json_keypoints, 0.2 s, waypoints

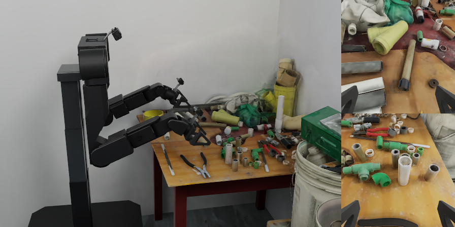R 450 -236 117, 86 -2 -50, -2 -100 -1, 92. L 453 224 121, 87 0 -49, 0 -100 1, 92. Camera 84 -1758 797, 13 93 -34, 99 -14 0
{"right": {"points": [346.7, -233.7, 177.2, 451.8, -179.5, 117.4, 449.2, -291.9, 116.5]}, "left": {"points": [347.8, 224.4, 179.4, 452.7, 167.8, 121.6, 452.6, 280.2, 120.7]}}

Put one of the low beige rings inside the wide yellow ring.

{"right": {"points": [472.3, -276.6, 223.7, 553.4, -233.6, 132.6, 534.2, -327.4, 122.1]}, "left": {"points": [449.7, 134.1, 207.8, 519.3, 73.0, 117.4, 532.3, 168.9, 114.5]}}
